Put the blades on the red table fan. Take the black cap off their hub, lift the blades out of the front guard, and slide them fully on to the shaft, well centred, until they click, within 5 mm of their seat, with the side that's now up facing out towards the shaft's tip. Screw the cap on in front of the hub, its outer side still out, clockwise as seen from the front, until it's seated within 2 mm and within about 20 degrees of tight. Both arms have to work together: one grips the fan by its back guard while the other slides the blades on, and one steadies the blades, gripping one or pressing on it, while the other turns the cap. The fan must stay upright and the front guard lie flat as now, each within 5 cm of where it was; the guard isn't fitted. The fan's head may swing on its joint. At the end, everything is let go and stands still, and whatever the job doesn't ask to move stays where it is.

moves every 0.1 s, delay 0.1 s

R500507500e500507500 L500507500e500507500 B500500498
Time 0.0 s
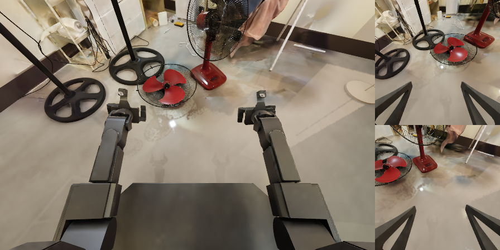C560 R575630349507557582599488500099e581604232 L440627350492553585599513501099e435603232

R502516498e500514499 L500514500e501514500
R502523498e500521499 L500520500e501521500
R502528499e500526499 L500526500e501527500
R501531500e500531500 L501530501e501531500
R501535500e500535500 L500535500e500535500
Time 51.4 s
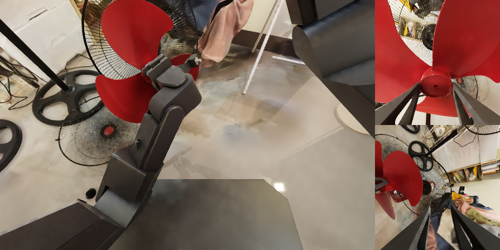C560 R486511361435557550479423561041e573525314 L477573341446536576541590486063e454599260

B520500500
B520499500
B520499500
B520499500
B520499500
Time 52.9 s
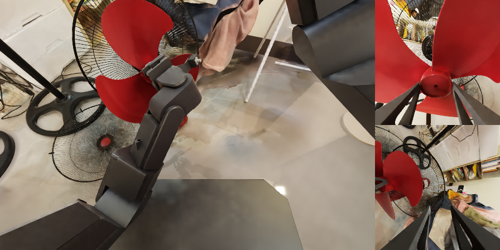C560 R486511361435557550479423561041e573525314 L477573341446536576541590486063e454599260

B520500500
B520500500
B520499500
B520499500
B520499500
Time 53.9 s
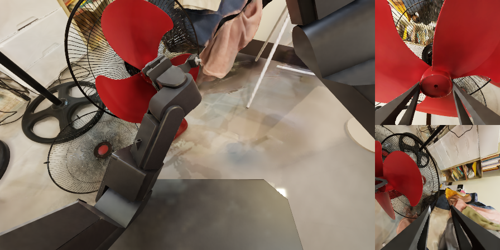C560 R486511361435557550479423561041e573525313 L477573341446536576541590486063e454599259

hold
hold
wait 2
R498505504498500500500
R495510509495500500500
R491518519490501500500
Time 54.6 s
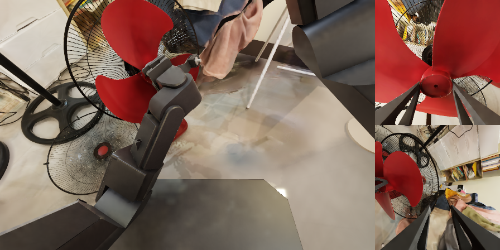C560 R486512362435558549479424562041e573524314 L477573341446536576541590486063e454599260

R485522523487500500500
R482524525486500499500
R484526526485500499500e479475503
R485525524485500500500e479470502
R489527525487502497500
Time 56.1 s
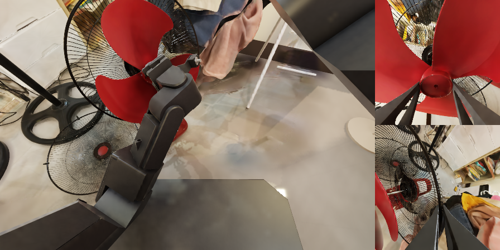C560 R472534381434569530479445581009e554507315 L477573341446536576541590486063e454599260

R497502498499500500492
R496502498500499500492
R496502498
R497502498
R497502498
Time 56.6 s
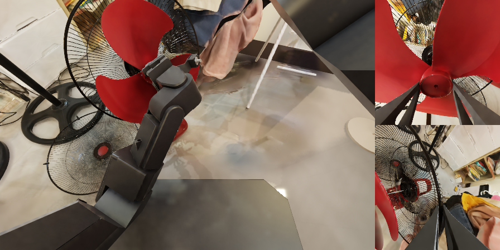C560 R471534381434569530479445581009e553507315 L477573341446536576541590486063e455600260

R497502498
R497502498
R497501498
R497501499
R497501499
R498501499
R498500499
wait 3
L498502503
L497503507
L495505510e511504494
L491504513500500500490e513504494
L494507510
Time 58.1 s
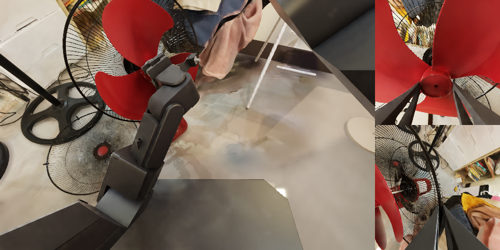C560 R471534381434569530479445581009e553507315 L475572344447535577541591487063e456600259

L493506511
L492507511
L492506510500500501490e501501499
L493502507e502501499
L494501502
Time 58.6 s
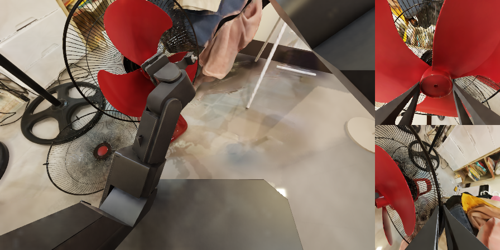C560 R471534381434569530479445581009e553507315 L473575348447535577540591486063e458600259

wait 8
L498501502
L496502504
L494503506
L492502508
L491503509
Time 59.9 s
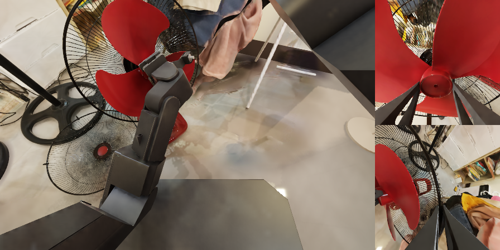C560 R471534381434569530479445581009e553507315 L473576349447536577541590485063e458600259

L490504509
L489505509
L487505509
R501503499499500499492 L484506508
R502505497e501496500 L481507507499497503490
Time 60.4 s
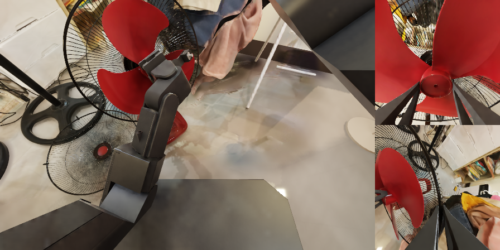C560 R471534382435569530480445581009e553507315 L472577352449536578542590486063e458599260

R502507496498499498492e502496500 L478509507499496504490
R506509496499498496492 L477511507498496504490
R505506495498498498492 L478511506497497504490
R504506494498498498492 L478511506497496504490
R504505495499498498492 L477510506498496504490
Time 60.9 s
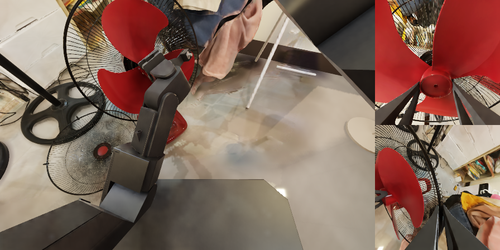C560 R471534382435570531481445581009e553505315 L472577353449536578543589486063e458599260

R503505495499497499492 L478511506498496504490
R503506494499497499492 L477511506497496504490
R503506494498498498492 L478511506497496504490
R504506494498498498492 L478511506498496504490
R503506494498498499492 L478511506498496504490
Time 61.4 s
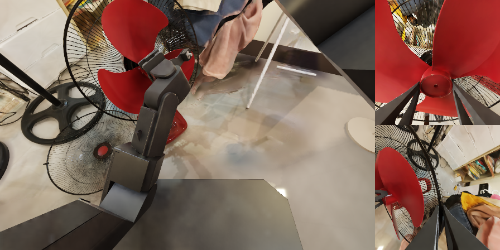C560 R471534382435570531480445581009e553505315 L472577353449537578543589486063e458599260

R503506494498498499492 L477511505497496504490
R503506494498497499492 L477511505497496505490
R502506494498497499492 L477511506497496504490
R503506495 L478511506498497504490
R503506495 L479511506498497504490
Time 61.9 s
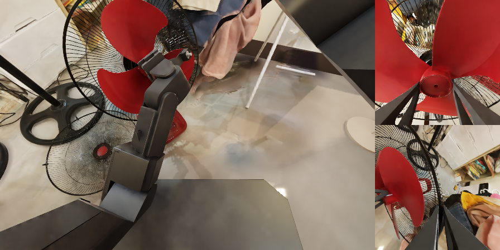C560 R471534382435570531481445582009e553505315 L472577353449537578543589487063e458599260

R502506494499498499492 L479511505497497504490
R502506493499497499492 L478511505497496504490
R500500500500500500492 L500500500500500500490 B500500500
R500500500
hold
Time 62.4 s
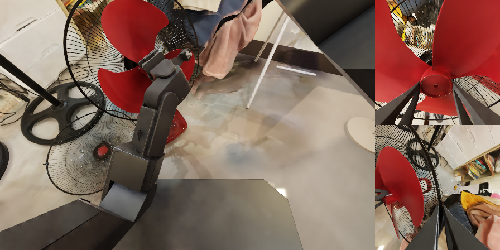C560 R472534382436570531481445582009e553505315 L472576353449537578543589487063e458599260

R500501499 L497500501
R500501499500498500492 L499498497
R500502499499497501492 L502496494500499502490
R501503499 L506495491
R503503500 L510494489501501502490
R503503501 L512492487
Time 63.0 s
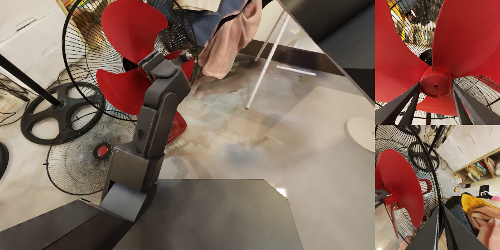C560 R471534382434569529479446581009e552504315 L472576351446536576541590486063e458599260

R503503501 L513492487502502501490
R503503500 L510494491
R503503500 L508499494e508503495
R503501501 L505501495e507503495
R503500502 L505502495
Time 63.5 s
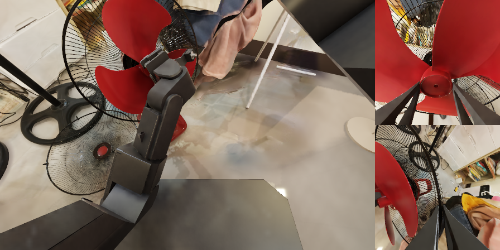C560 R471534382434569529479446581009e552504315 L475573349446534577539591487063e459599260

R503501501 L501501496
R502502501 L501500496
R503501502 L501501497
R503501502 L501501498
R502501501
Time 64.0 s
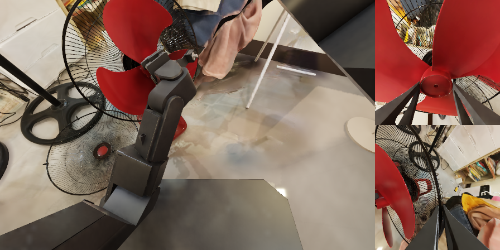C560 R471534382434569529479446581009e552504315 L475573348447534577539591487063e460600259

R502501501
R502501501
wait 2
L497502501499499500490
L494504501
L492505502499499499490
L490506501
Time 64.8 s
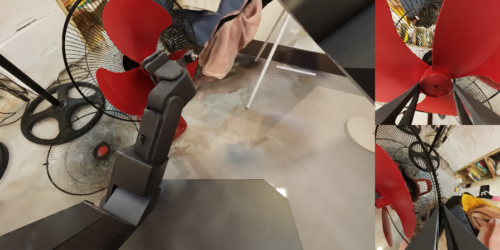C560 R471534382434569529479446581009e552504315 L474574348446535577540591487063e460600259

L491505501
L493504500
L495503501
L495503501
L495503501
L495503501
L495503500
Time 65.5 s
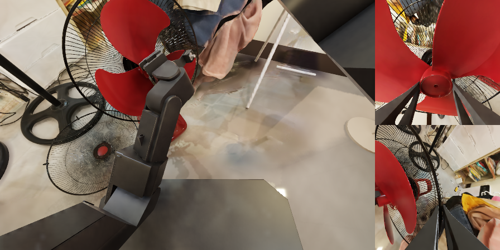C560 R471534382434569529479446581009e552504315 L473574348447535577541590487063e460600259

L496502500
L497502500
L498502500
L499502500
L499502500
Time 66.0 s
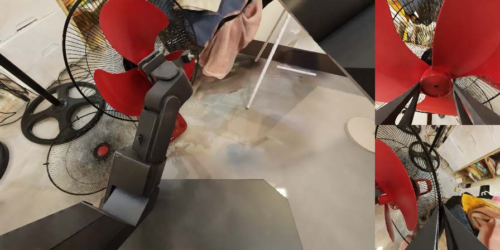C560 R471534382434570529479446581009e552504315 L472574349446535577540591487063e459600259

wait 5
L499503502
L498504504
L496505506
L496505508
L495506510
L495507511
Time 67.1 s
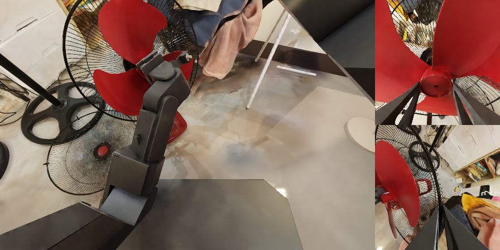C560 R471534382434570529479446581009e552504315 L471576350446535577540591486063e458600259

L494507510
L495504511
R501503500500499499492 L493506509498498501490
R502505499 L491509506497497502490
R502507498499499498492 L489510506497497502490
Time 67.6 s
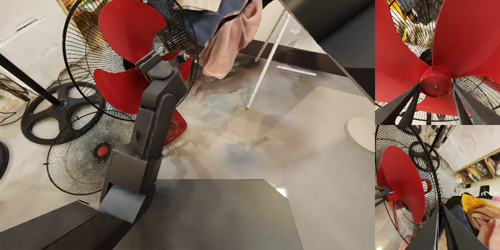C560 R471534382434569528478446581009e552504315 L469577352447535577541590487063e457600259

R502508497e500497499 L486512506497497502490
R503508498 L487511506497497502490
R503508498499499497492 L486511506496497502490
R503507497499499497492 L487511506496497502490
R503507498499499497492 L486511506497497502490
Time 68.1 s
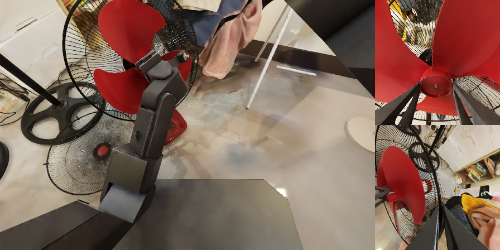C560 R471534382433569529479446581009e553503314 L469577353447535577541590487063e457600259

R502507497499499497492 L486511506497497502490
R503507498499499497492 L486511506497497502490
R502507497 L486511506497497502490
R502507498 L486511506497496502490
R502507498 L486511506497496502490
R502507498 L487512506497497502490
R502507497 L487512506497497502490
R502507497 L487512506496497502490
R502507497 L487512506496497502490
R502507497 L487511506497497502490
R501506498 L488511506497498502490
R501505498499500499492 L490510506497498502490
R502508497498499498492 L486511506497497502490
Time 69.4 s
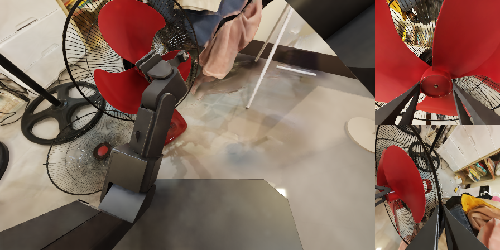C560 R471534382434569529478446581009e553502314 L469577353447535577541590487063e457600259

R502510495498498497492 L484513507497496502490
R502510496498499497492 L484513507496496502490
R502510496498499498492 L485513506496497502490
R502510495498499498492 L484512507497497502490
R502510495498499498492 L484513506496497502490
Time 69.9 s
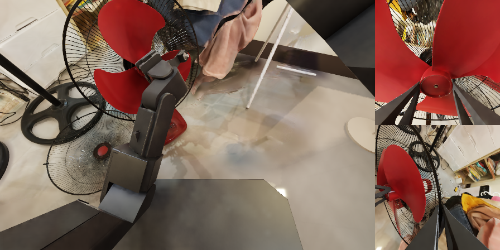C560 R471534382434569529478446581009e553502314 L469577353447535577541590487063e457600260

R501510495498498498492e498501500 L484513506496497503490
R501510495498498498492e498501500 L484512506496496503490
R502510496498498497492 L484512506496496503490
R501510496498498497492 L485513507497497502490
R502510496498499497492 L485513507497497502490
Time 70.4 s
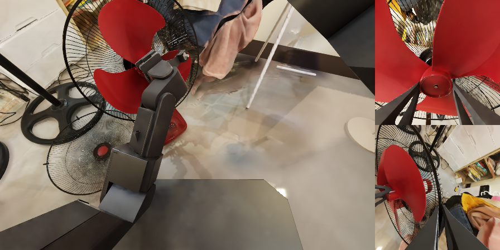C560 R471534382434569529478446581009e553502314 L469577353447535577541590487063e457600260

R501510496498499497492 L485513506496497502490
R500510495498498498492 L485513506496497502490
R501510496498498498492 L484513506496496503490
R501510496498499497492 L484512506496496503490
R501510496498499497492 L485513506497497502490
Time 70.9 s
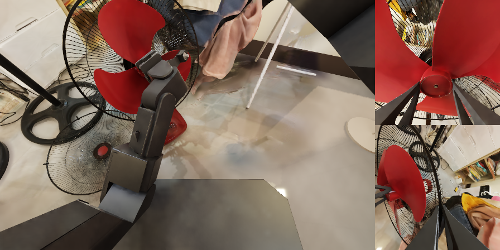C560 R472534382434569528478446581009e553502314 L469577353447535577541590487063e457600260

R500510495498499497492 L485513507497497502490
R500510495498499497492 L485513506496497502490
R500500500500500500492 L500500500500500500490
L500500500
hold
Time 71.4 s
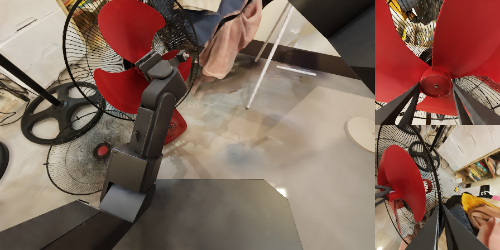C560 R472534382434569529479446581009e553502314 L469577353447535577541590487063e457600260

R501502500
R501502500
R500504499 L494504506499499501490
R499507498499499498492 L488509510498498502490
R500509496499498497492 L485511510497498502490
R501511495498498496492 L483513509496497503490
R500511495498498497492 L483512508496497503490
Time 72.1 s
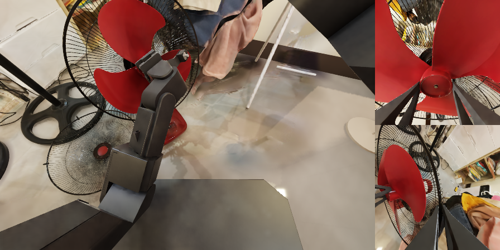C560 R472534382434569529479446581009e553502314 L469577353447535577542590487063e457600260

R500510495498499497492 L483512508496497503490
R500511495498499496492 L483512508497497503490
R499510495498498497492 L483512508497496503490
R499510495499498497492 L483512508497497503490
R500510495499498497492 L484513508496497502490
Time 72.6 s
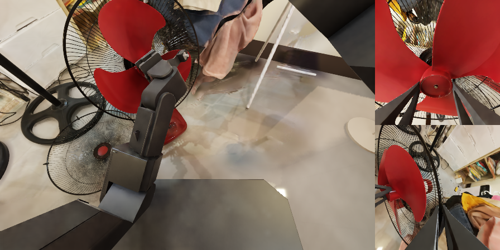C560 R472534382434569529479446581009e553502314 L469577353447535577541590487063e457600260

R498510494498498497492 L483513508496497503490
R499510494498498497492 L483512508497496503490
R499510495499498497492 L483512508497496503490
R499511495499498497492 L484513508496497502490
R499511494499498497492 L484513508496497502490
R499511494498498497492 L483512507496497503490
R499510494498498497492 L483512508497497503490
R499511495499498497492 L483512507497496503490
R499510495499498497492 L483513507496497503490
R499511494498498497492 L484513508496497502490
R499510495498498497492 L483512507497496503490
R500500500500500500492 L500500500500500500490
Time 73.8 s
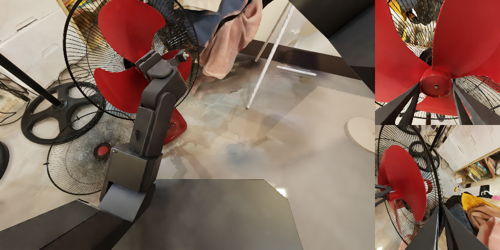C560 R472534382434569529479446581009e553502314 L469577353447535577541590487063e457599260

L500500500
hold
L498499502
L498500502
R501506497499499499492 L492505503
R502511494498498497492 L485510505498499501490
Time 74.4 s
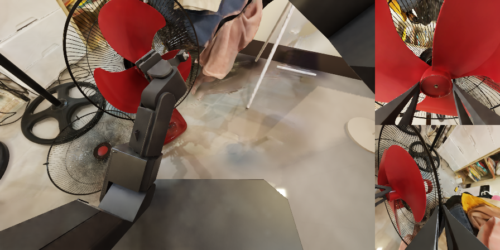C560 R472534382434569528479446581009e553502314 L469577353447536577541590486063e456599260

R503517491496497496492 L476515508496497503490
R504523487495495495492 L466522511494494504490
R504523487495495495492 L466523510494494504490
R504522488495496495492 L467524509494494504490
R500500500500500500492 L500500500500500500490
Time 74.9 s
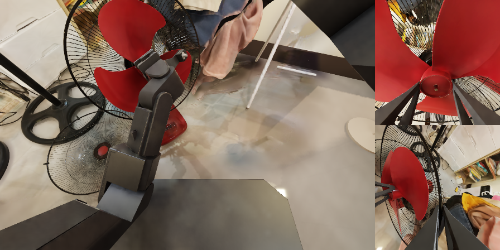C560 R473534381433570527477447582010e553501314 L469577354450536579542590486063e455600260

R500500500500500500492 L500500500
R500502499
R500502499
R501503499
R501503499
R500502499
R500502499
R501502499
R501502499500500499522 L501501500500500500514
R500502499500500499522 L501501500500500500513
R500501500500500500518 L501500500500501500512
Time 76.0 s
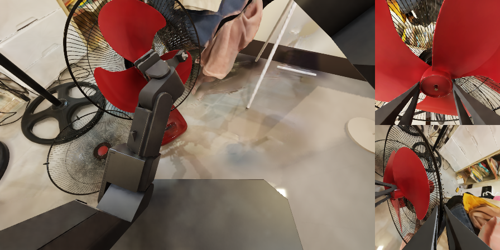C560 R474534380434571525476448582027e554501314 L469577354449536578542590486072e455600260

L502500501
hold
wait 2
R504497499 L503498495
R507494498 L506496490
R516485495 L515489476
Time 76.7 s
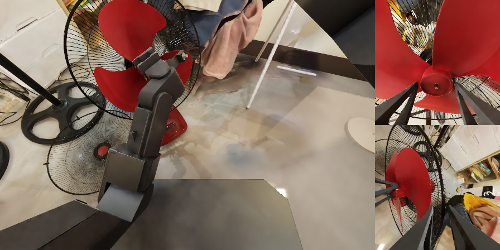C560 R474534380435571526476448582030e555501314 L468577353449536578541590486075e456600259

R522478493 L523488464
R526473493 L518495455499500494495
R525473491 L506504452497498491495
R518478493 L484519452495495489500
R511483495e513490497 L470529453493493487500
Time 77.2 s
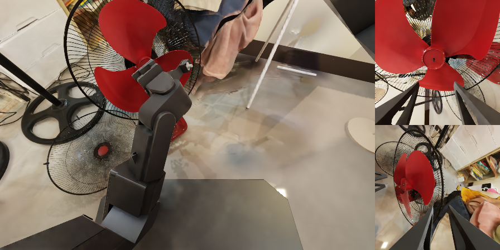C560 R485525377435571525477449583030e565501314 L471576335449542575546587483070e460603247

R504490497e506489497 L460533453492491488500e506509442
R504497500502500498500 L460532453492491489500e505506442
R502501501 L463533452491491487500
L463532453492491488500
L459532453492490489500
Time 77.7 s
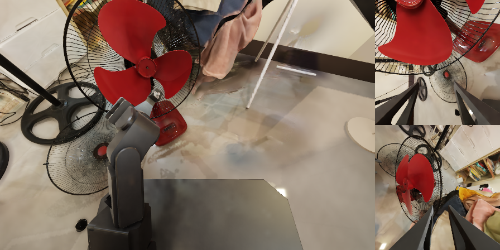C560 R486521375434571525476449583030e569499313 L454593313452563561566572478070e460606221

R502501501 L459534452491491490500
L457532453492491491500
L455533452491491492500
Re501493498 L455533452490491492500
Re501493498 L456534453490492491500
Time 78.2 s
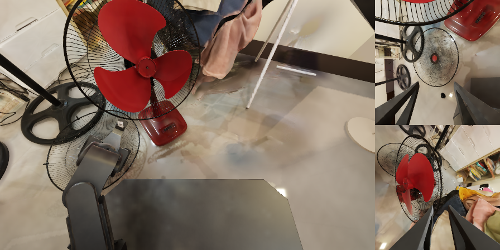C560 R487521375434571525476449583030e569499313 L436610290461581544583551479070e456602197

L455536452490492492500e473483460
R498501499 L455540450488491491500e471481462
R497501499 L456541449487492491500
R498502499 L455540451488491491500
R498502498 L456541450488492490500
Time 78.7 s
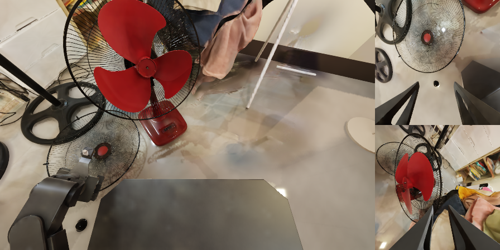C560 R487521376434571525476448582030e569497313 L418625269474592528594531485070e445594180

R499502499 L455541449487492490500
L455541447487491490500
R500502501e500494499 L457541448488491490500e465478483
R501502501e500494498 L460543449488491489500e462479488
R503500501 L461544449486493489500
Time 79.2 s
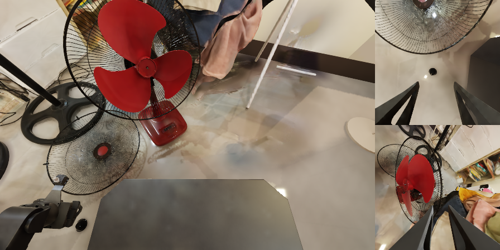C560 R486522375434571524476449583030e569496313 L399643248491599511599510494070e433585172

R502498501 L471552463491494492500
L479559472494496496500
L494560482495497496500
L501557494496499497500
L503539501
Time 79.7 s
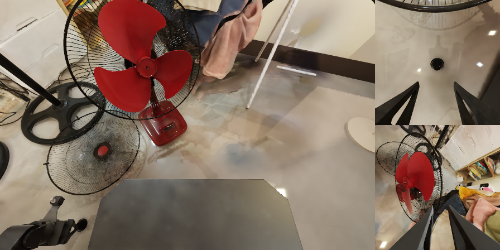C560 R487521375434571525476449582030e569495313 L388667234499600501600501500070e423583174

L502526498
L498513497
L499506499
L498502501
L498502502
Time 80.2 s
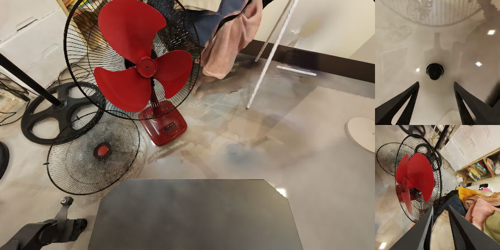C560 R487521375434571525476449582030e569495313 L389675233500600500600500501070e422585178

L499502502
L499502502
L499502502
L499502501
hold
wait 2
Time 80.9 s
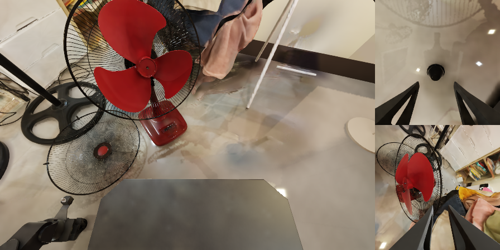C560 R487521375434571525476449582030e569495313 L389676234500600499600500500070e421586180

L500506501
L499510501
L499516501
L497520501500500500500
L499518500
L500515497
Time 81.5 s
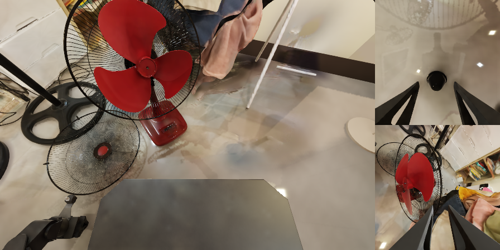C560 R487521375434571525476449582030e569495313 L388682236500600501600500500070e420587183

L501509496
L501506497
L500503499500500500460
L500502499500500500460
L499501500500500501460
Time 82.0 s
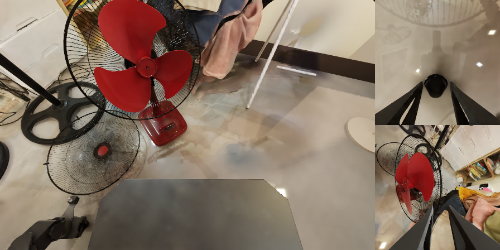C560 R487521375434571525476449582030e569495313 L388685235500600500600500500049e419587184

L499501500500500501460
L501501500500500500460
L501500500500500500460
hold
hold
hold
L501501499
L501502499
L501502499
L501501499
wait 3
R500494500e500493500 L500494500e499494500
R500487500e499486500 L500487500e499487500
